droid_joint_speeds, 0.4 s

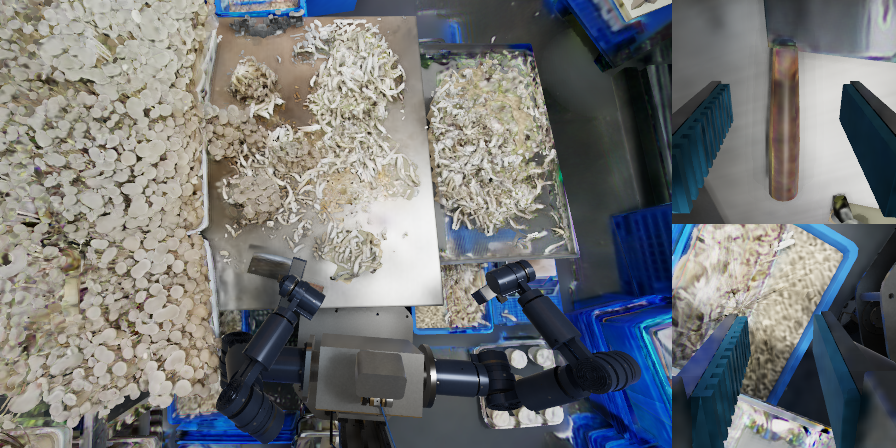R joints 55 69 108 99 148 -71 -11, 257 -426 60, -24 -9 -97, -57 82 7, 26. L joints -105 113 -136 119 -29 61 -107, 243 256 86, 0 5 -100, 98 -20 -1, 44. Camera 290 123 1242, 15 1 -99, 8 -100 1

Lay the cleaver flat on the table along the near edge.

[0.00, 0.00, 0.00, 0.00, 0.00, 0.00, 0.00, 0.73, -0.02, -0.01, -0.02, 0.04, 0.02, -0.01, 0.00, 0.53]
